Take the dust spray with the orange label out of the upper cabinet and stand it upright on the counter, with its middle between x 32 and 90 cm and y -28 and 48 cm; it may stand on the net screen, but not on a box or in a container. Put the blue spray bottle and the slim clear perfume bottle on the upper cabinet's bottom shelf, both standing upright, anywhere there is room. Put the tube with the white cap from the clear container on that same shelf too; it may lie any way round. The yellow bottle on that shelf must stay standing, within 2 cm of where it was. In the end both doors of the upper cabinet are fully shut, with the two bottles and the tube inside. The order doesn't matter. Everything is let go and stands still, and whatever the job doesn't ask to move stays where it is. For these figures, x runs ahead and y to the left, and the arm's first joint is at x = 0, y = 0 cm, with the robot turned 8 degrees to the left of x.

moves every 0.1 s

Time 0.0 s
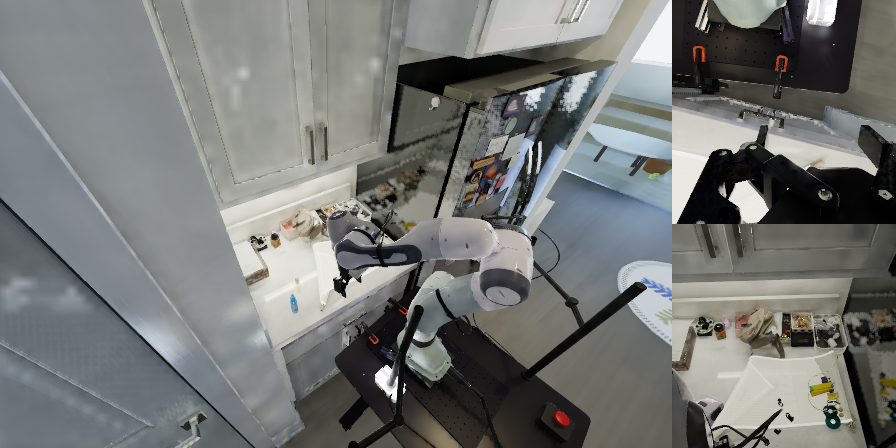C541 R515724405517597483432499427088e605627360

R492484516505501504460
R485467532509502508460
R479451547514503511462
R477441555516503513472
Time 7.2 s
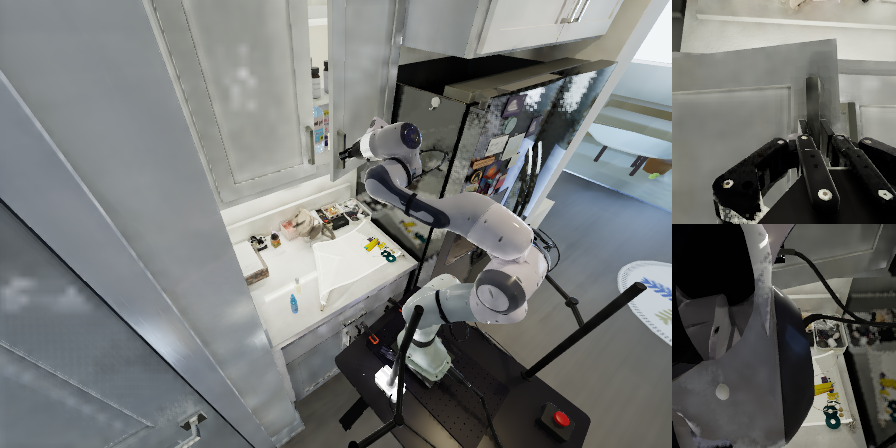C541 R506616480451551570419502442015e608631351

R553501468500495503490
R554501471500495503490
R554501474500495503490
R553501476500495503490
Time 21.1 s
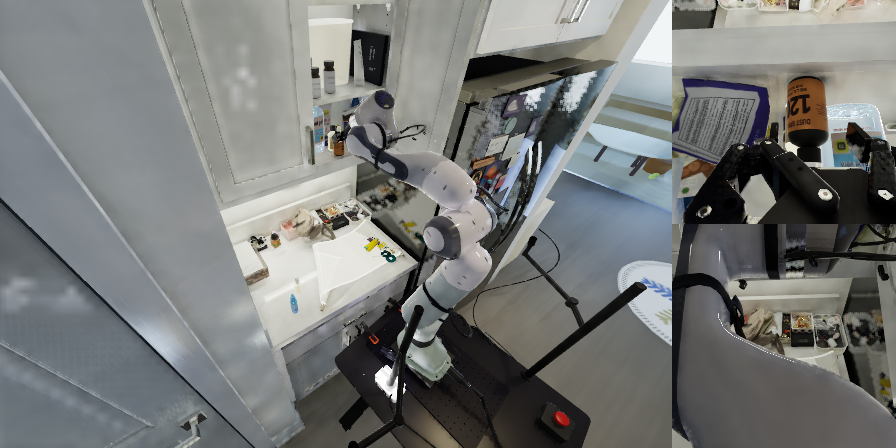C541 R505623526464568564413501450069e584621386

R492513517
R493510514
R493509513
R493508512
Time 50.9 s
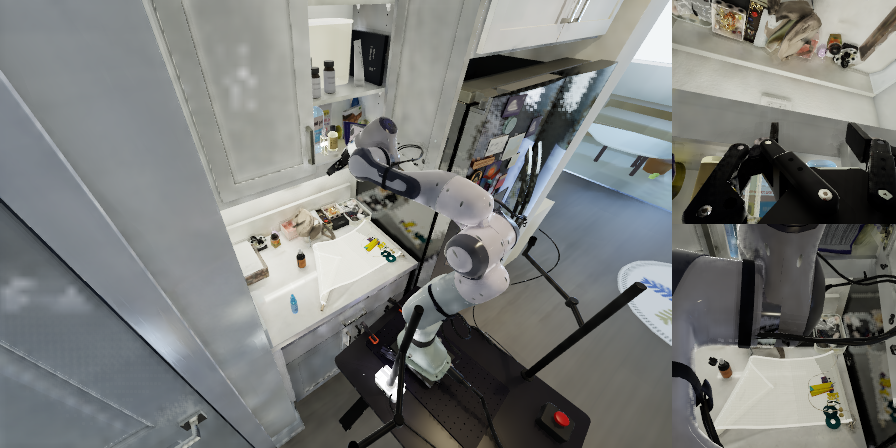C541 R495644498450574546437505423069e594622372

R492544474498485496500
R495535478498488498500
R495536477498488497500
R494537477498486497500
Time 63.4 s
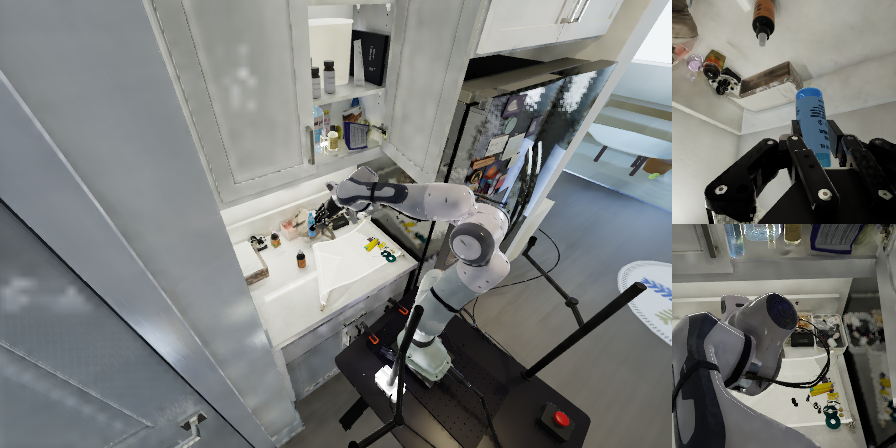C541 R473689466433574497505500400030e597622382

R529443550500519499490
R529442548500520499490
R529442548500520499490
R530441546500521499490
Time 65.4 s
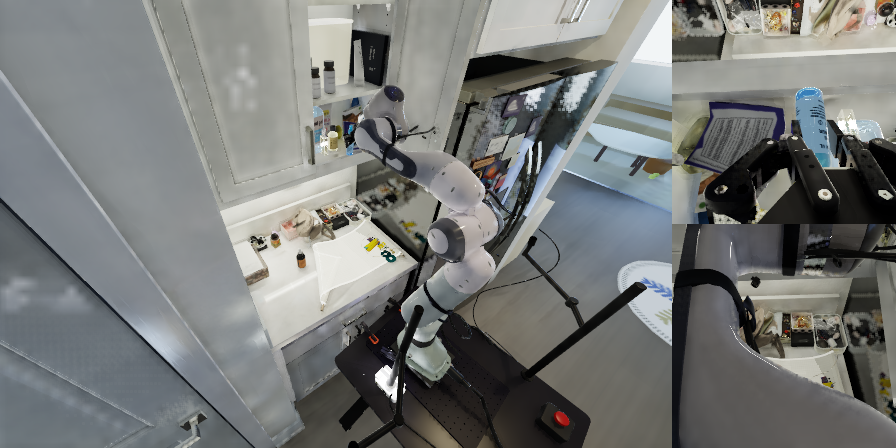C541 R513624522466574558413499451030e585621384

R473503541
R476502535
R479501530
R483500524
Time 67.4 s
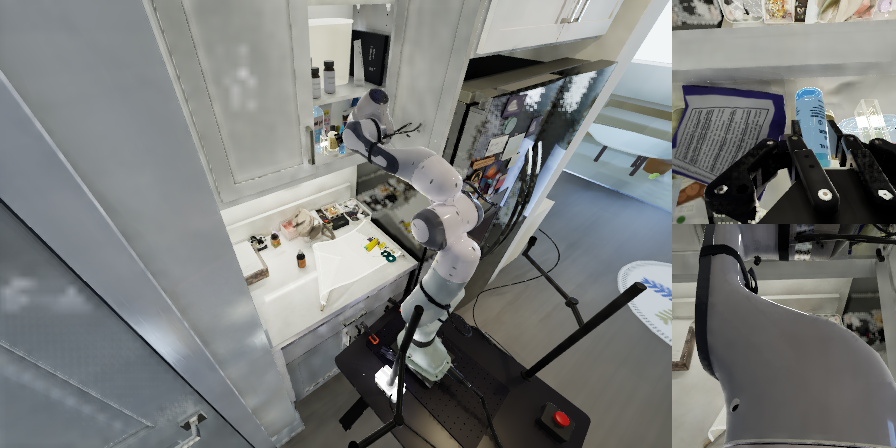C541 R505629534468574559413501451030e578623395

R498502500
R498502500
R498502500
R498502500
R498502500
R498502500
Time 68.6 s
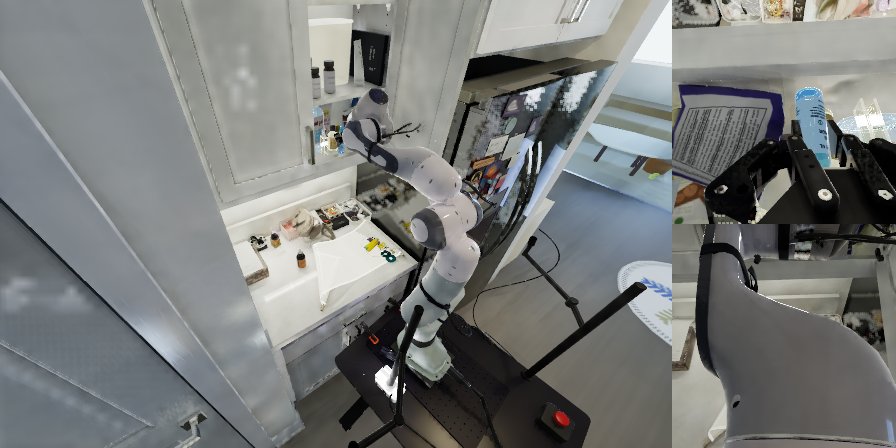C541 R505629535467574559413500451030e578623396

R501502499499499500516
R501502499499499500516
R501502499499500500516
R501500499500500500509
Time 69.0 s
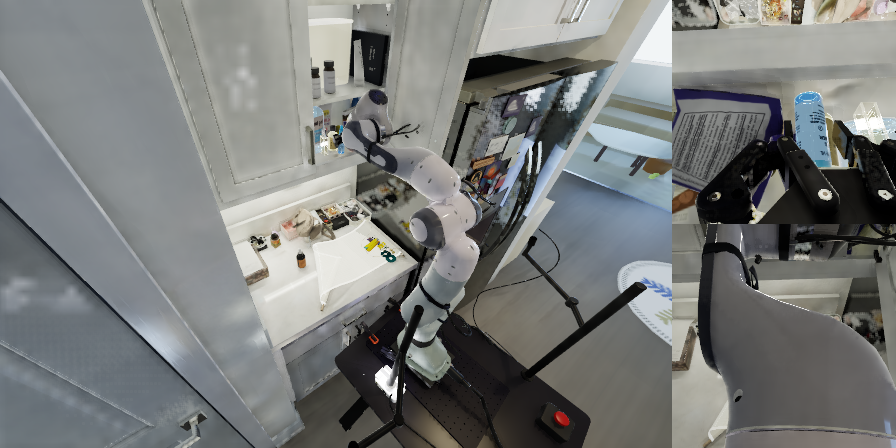C541 R504631535467575557413499450045e577623396

R503495498
R504492497
R504492497
R503493497
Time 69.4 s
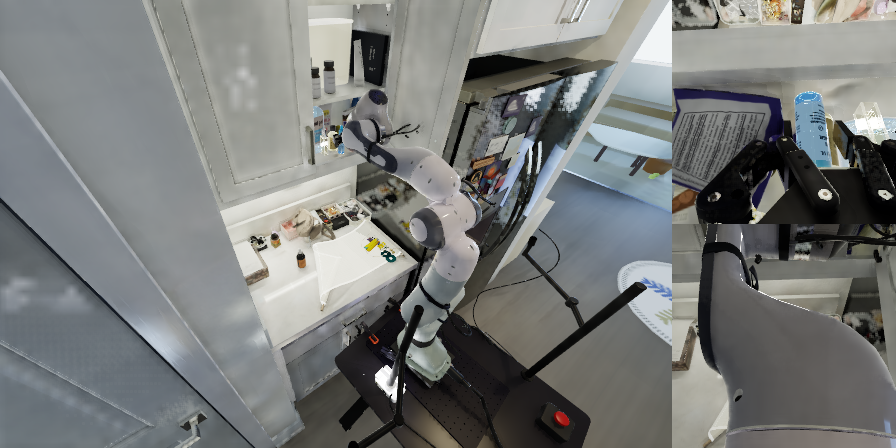C541 R504631535467575558413499450046e577623396

R503495498
R502498499
hold
R508500487
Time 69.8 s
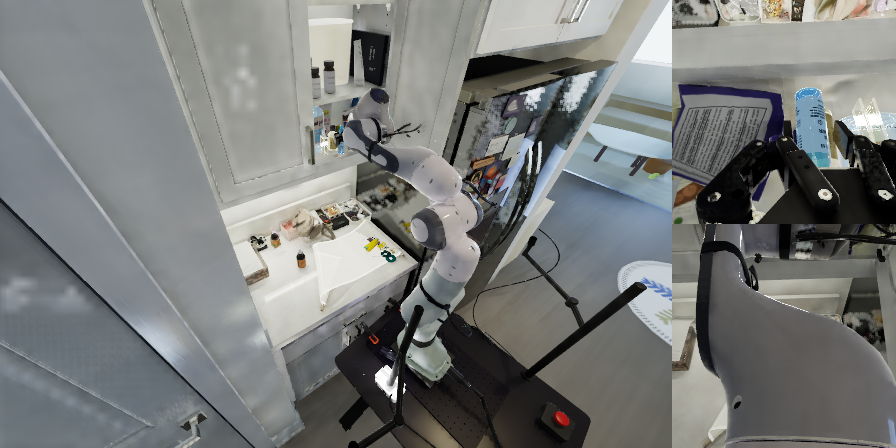C541 R505629534466574558413499451046e578622395

R515498474
R522496462
R521497463
R524505459498502500500
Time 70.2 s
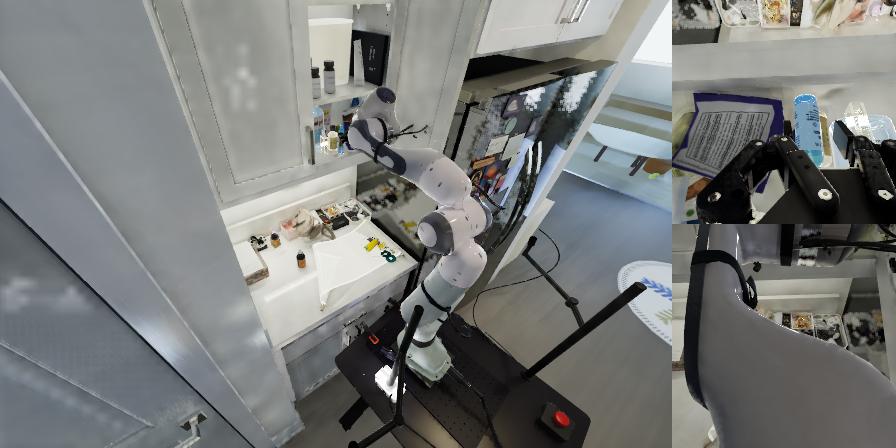C541 R508627529466574558413499450046e581622390

R525514458497504501500
R526521456496506503500
R521520466497506503500
R518529472496509505500
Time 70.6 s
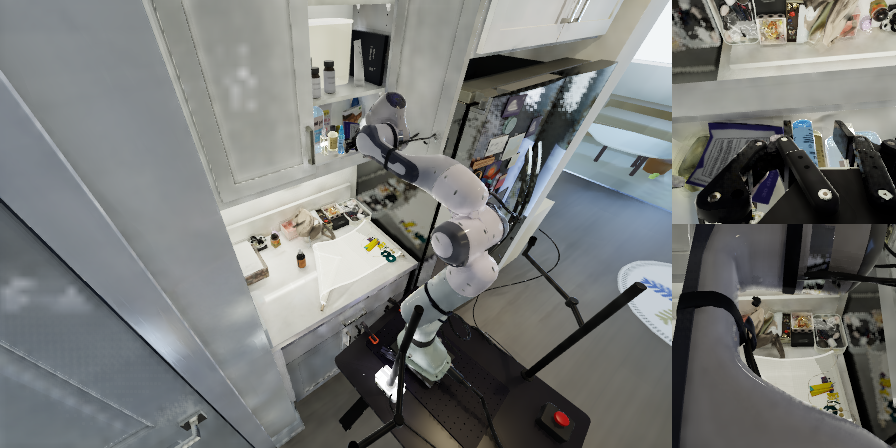C541 R515630517465575556412495453046e588621379

R515537479495512507500
R514545483494514509500
R510550488494515510500
R507552490494515510500
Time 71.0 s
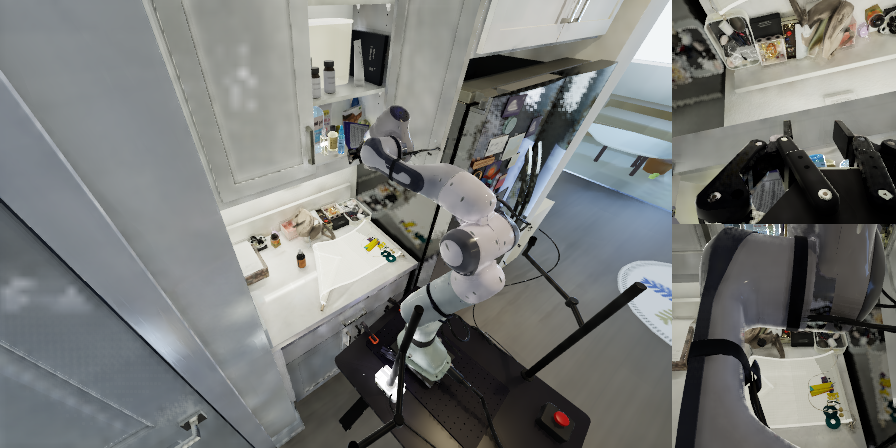C541 R519640513467577554408487462046e592622373

R504552492493515511500
R501539494495512509500
R499538496495511508500
R497539498494512507500
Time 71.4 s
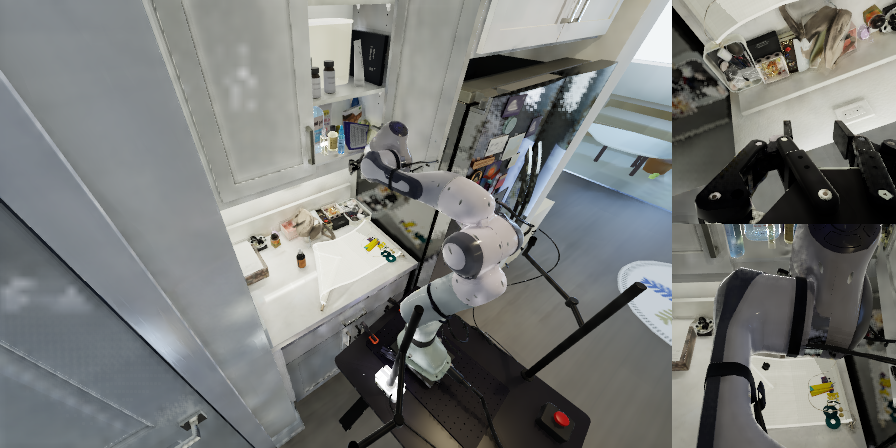C541 R521655511467579551406477475046e593622371

R496544500493513507500
R496536501495511506500
R494538505494511505500
R492540507493511505500
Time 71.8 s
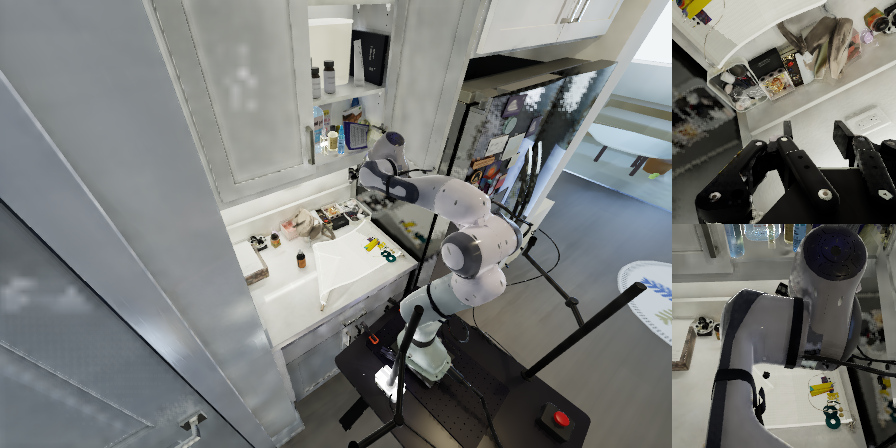C541 R521667510468582548405472486046e592622371

R491546509492512505500
R491538510494510504500
R490539512493510504500
R489540512493511504500
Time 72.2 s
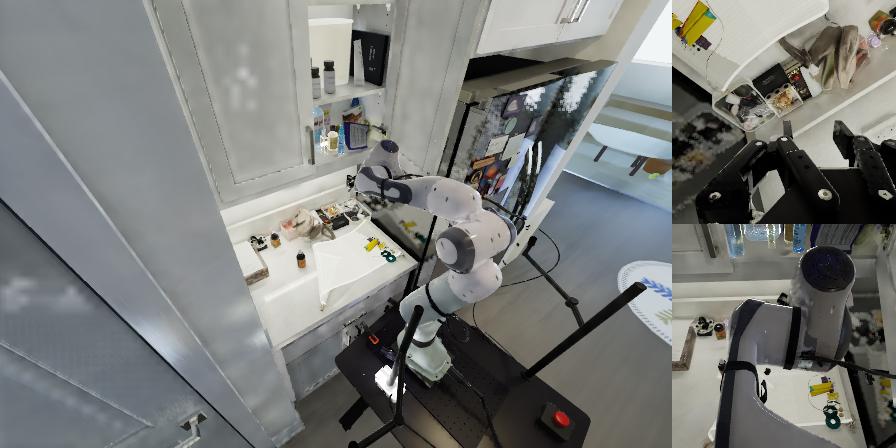C541 R519679511470585543405468496046e589622375

R488545513492512504500
R489537512494510504500
R489539514493510504500
R490541515493511504500
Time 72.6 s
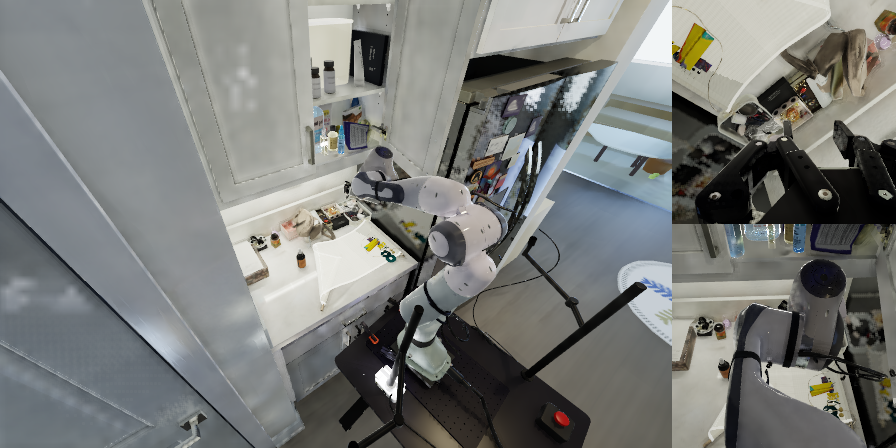C541 R518689513471588538406467505046e586621380

R491545516492513504500
R491537515494511503500
R493538517494512503500
R494539520494514504500
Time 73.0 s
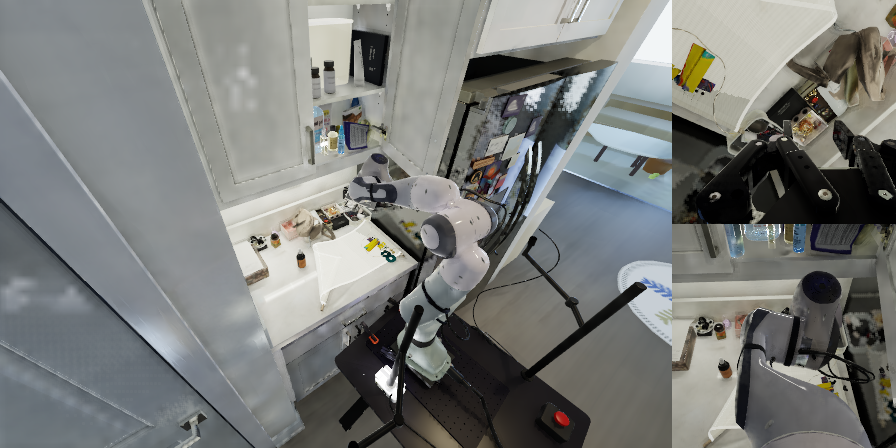C541 R517703515473590533408466518046e582621388

R494542522494516504500
R494534520495513504500
R495535523495514504500
R497536526495516504500
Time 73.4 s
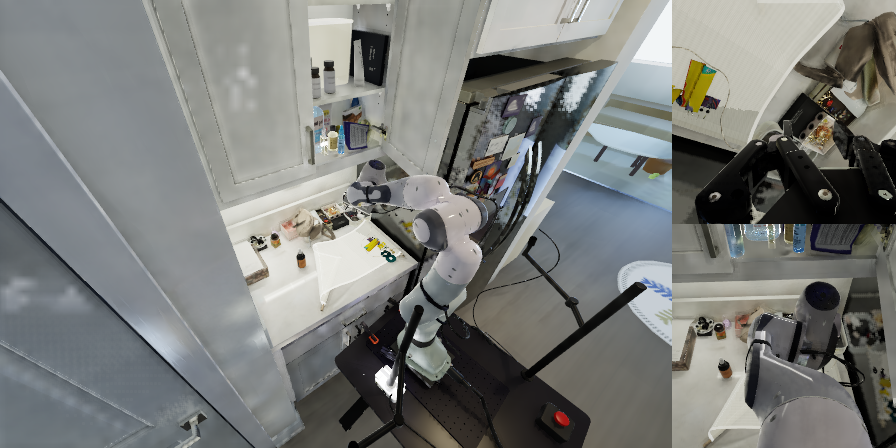C541 R518714519474592530412465532046e579622395

R500538529495518504500
R502541532496520504500
R504542535496522504500
R505538533497521504500
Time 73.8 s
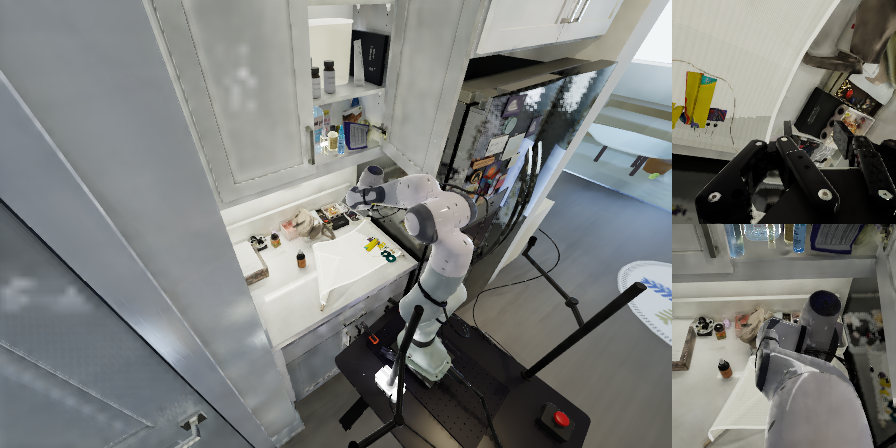C541 R520725525477593529420465548046e575625403

R507536535498522504500
R509535537498523504500
R508529533499520504500
R510529535499521503500
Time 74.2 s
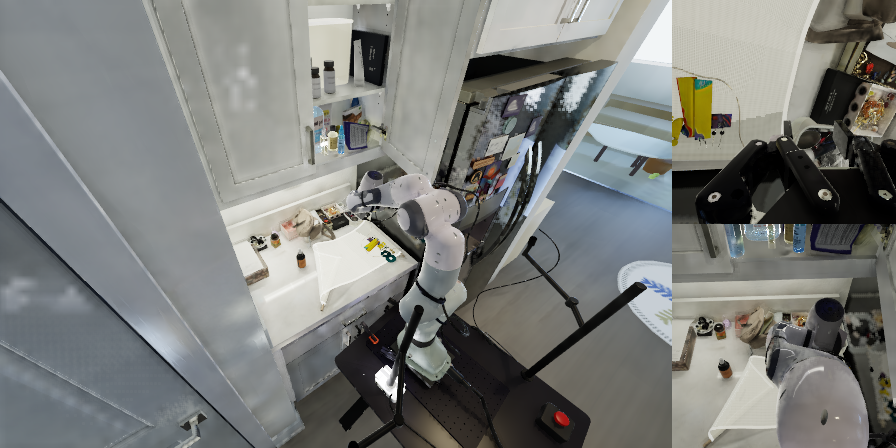C541 R524734532480593530430465563046e572627411

R512530537499523503500
R509524532500520503500
R509526534500522502500
R510527536500524502500
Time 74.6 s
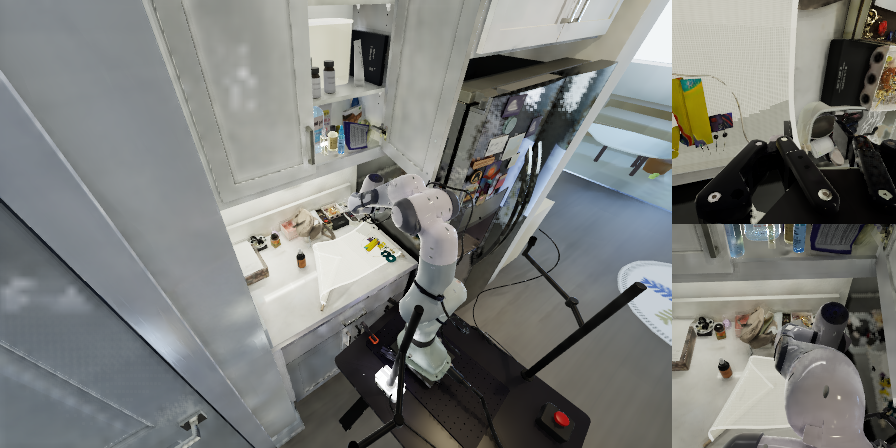C541 R530742540484594531447465578046e569632419

R510527538499527502500
R510528540499528501500
R508525540498529501500
R506523539498529501500
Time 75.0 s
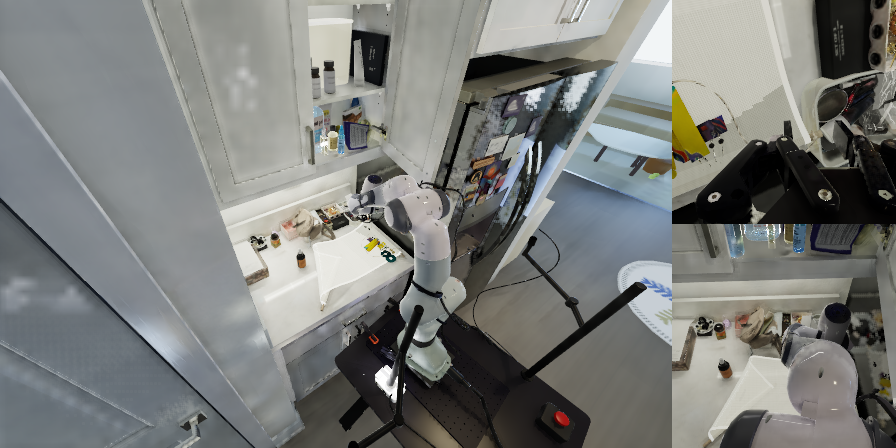C541 R534749547489594532468466589046e566636425

R504519536497529500500
R503516533495529500500
R501512530494529500500
R500509529494529500500
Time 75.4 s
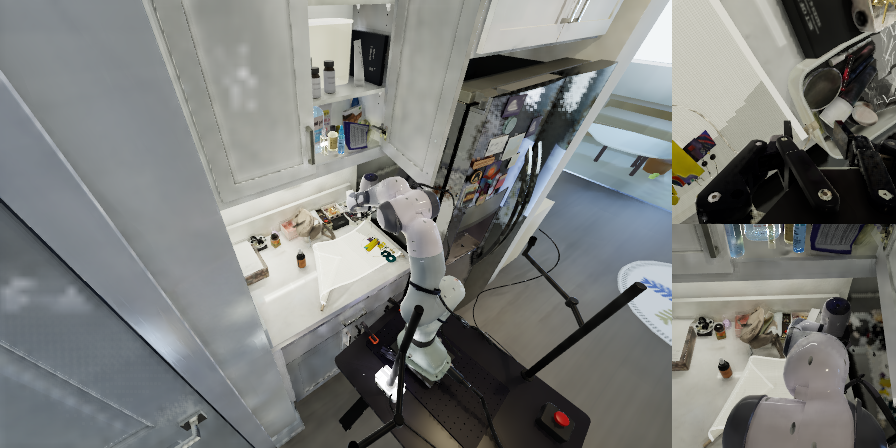C541 R537753556496596529498471596046e561643432

R498505527494529500500
R496503526494529500500
R494502525494529500500
R493501524493529500500
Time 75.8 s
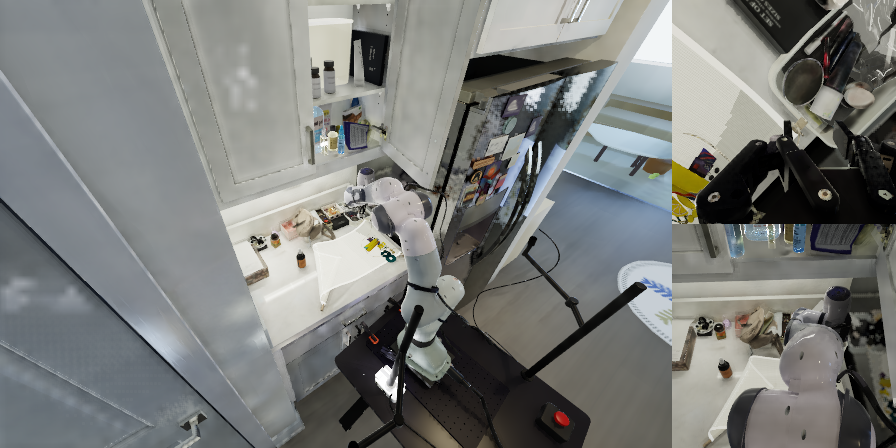C541 R538753561502597523521477595046e557648436

R492501523494528500500
R492502522495525500500
R492502520496522500500
R493503518496520500500
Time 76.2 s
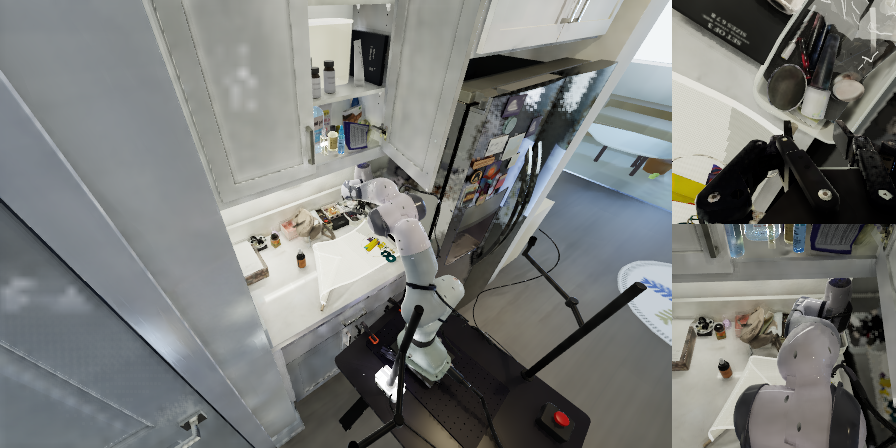C541 R538752565506599515546484588046e554656441

R493503517496519500500
R494502517496518500500
R495503516497516500500
R496503514498511500500
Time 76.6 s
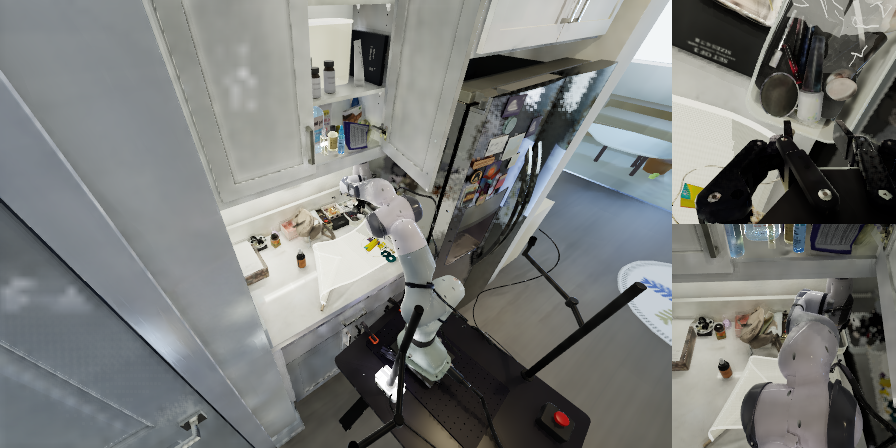C541 R537752568507599510558488581046e554662445

R496504511499507500500
R496504508500505500500
R496504506500504500500
R496504504500504500500
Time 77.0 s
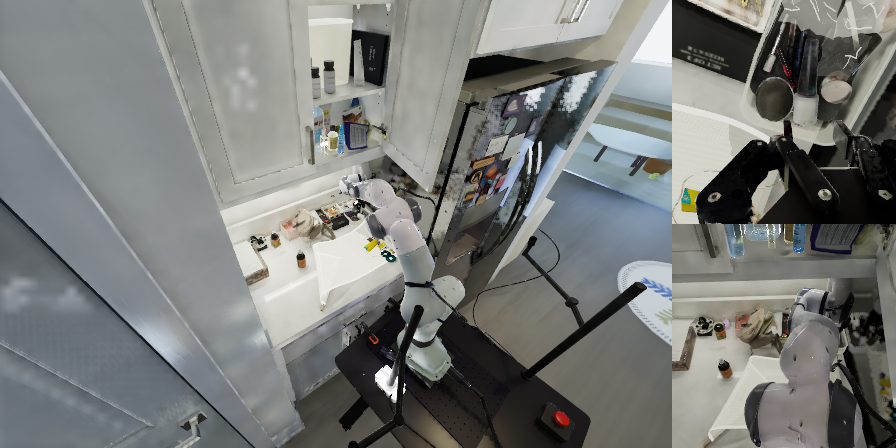C541 R537752570507599510560488579046e554665447

R496503503500504500500
R497503503500503500500
R498502502
R500501502
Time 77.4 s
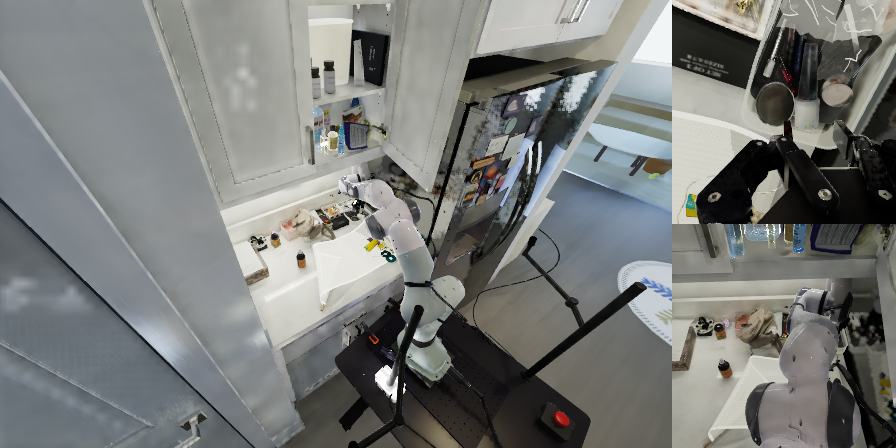C541 R536753570507599509562488577046e553666448

hold
hold
hold
hold
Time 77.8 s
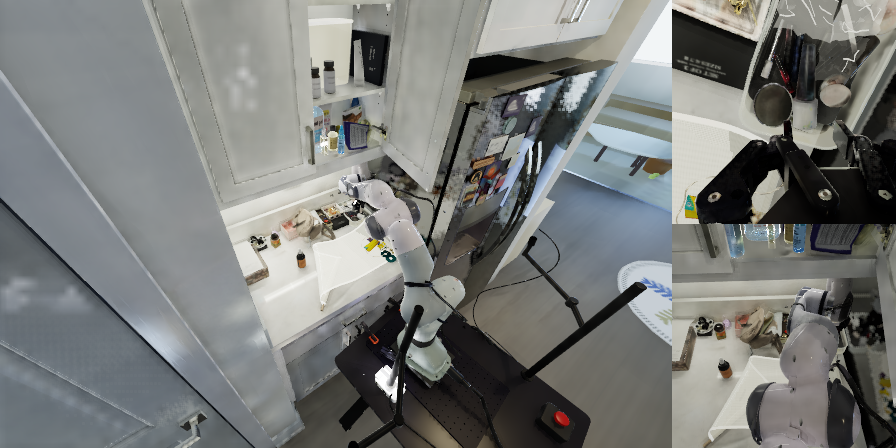C541 R536753571508599509562488577046e554667448

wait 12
R501510500498497502500
R503519502496495503500
R504520503496494503500
R504523506497495503500
R502522507498496502500
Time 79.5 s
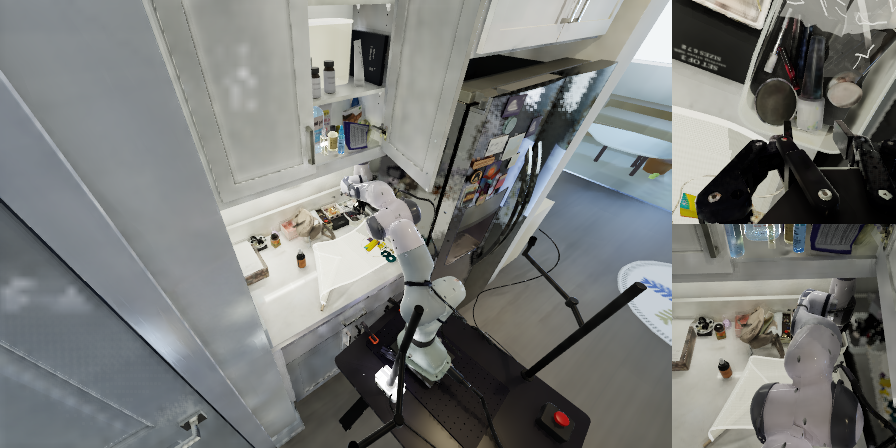C541 R538758570505600505560493580046e555669450

R500520507499497501500
R498515507
R497512507
R498511508
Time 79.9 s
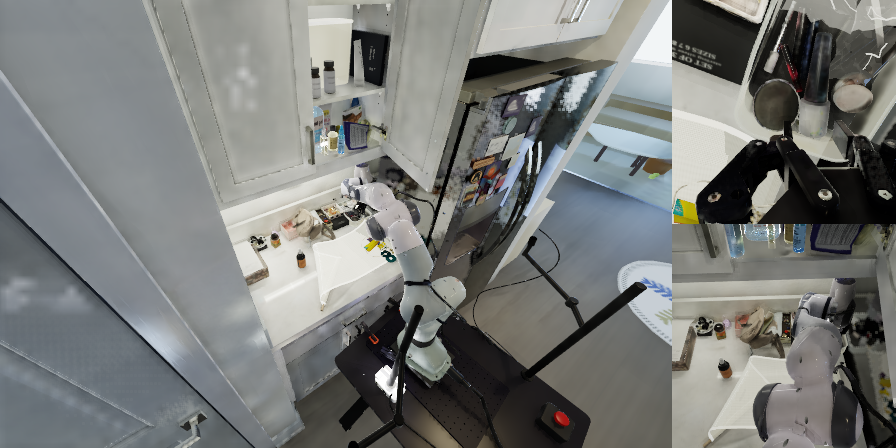C541 R538762570505600504559494580046e555671451

R498511508
R499513508
R499514509
R499512509
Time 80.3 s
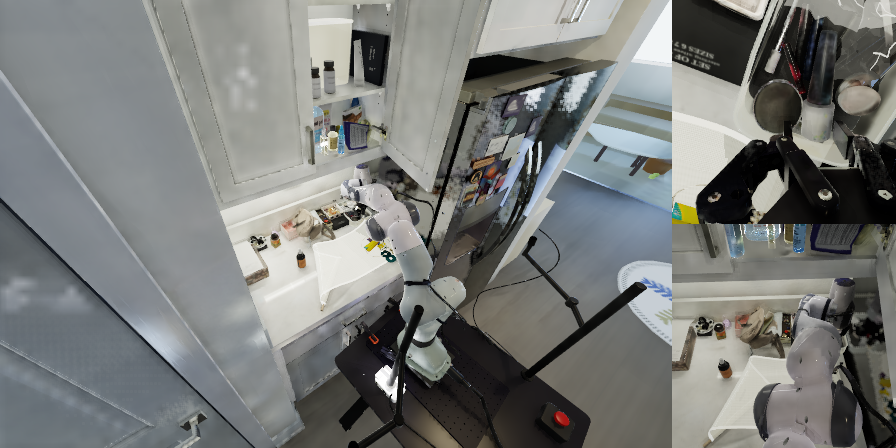C541 R538764569505600503559494580046e555672451

R499509510502498502500
R498506510502498502500
R498504511503498502500
R498504510503498501500
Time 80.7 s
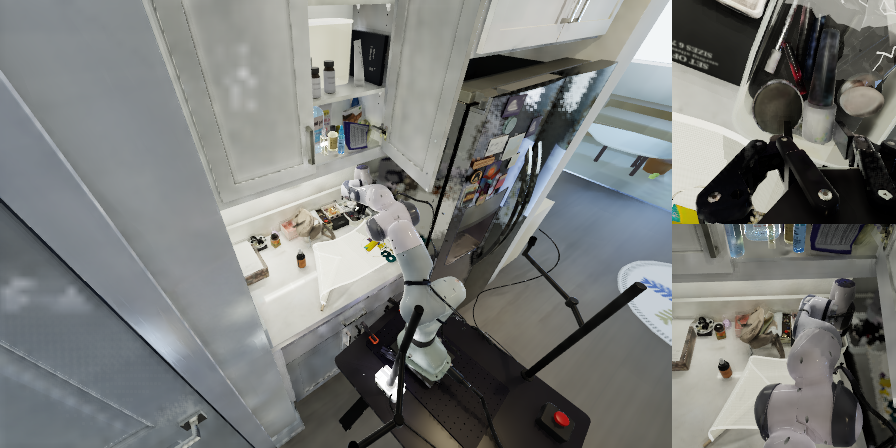C541 R538765569504600503559495581046e555673452

R498504510503498501500
R499504509
R500504507
R500504504
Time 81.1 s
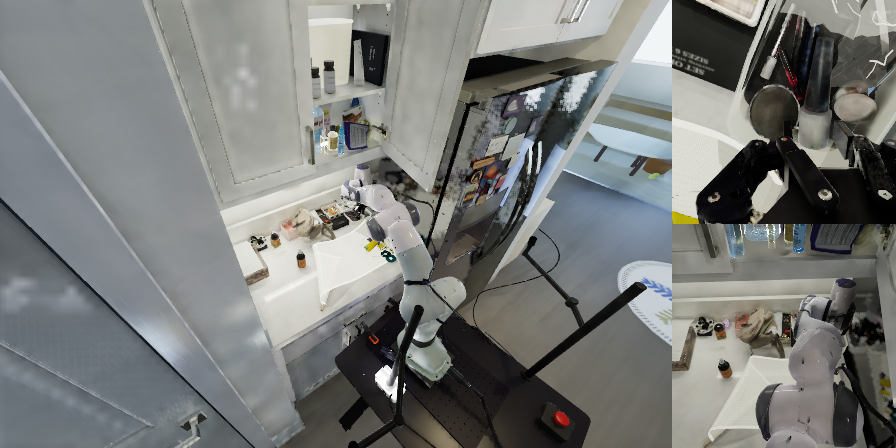C541 R538765571503600505558494581046e556674452

R500504502
R500504500
R500504500
R500504499
R501504499
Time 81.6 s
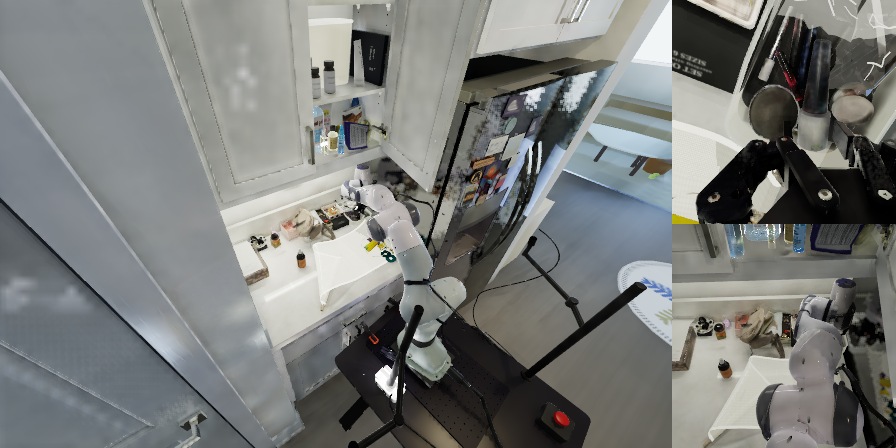C541 R538765572503600506558494581046e556674452

R501504499499501499460
R501504499499501499460
R501504499499501499460
R502505498499501499467
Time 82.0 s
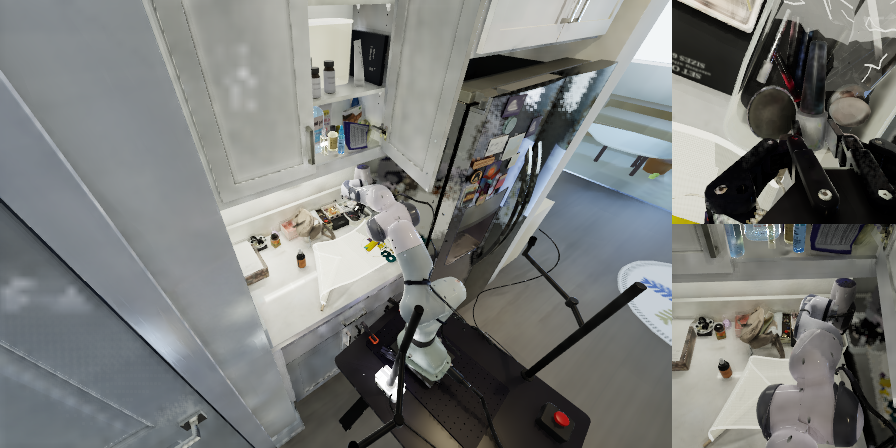C541 R537765573503600506558493582030e556674453

R501505497499501499471
R501505496499501499471
R501505496499501499471
R501505496
R501505496
R501505496
R501505496
R500494495
R499484493
R498473492
R497463490
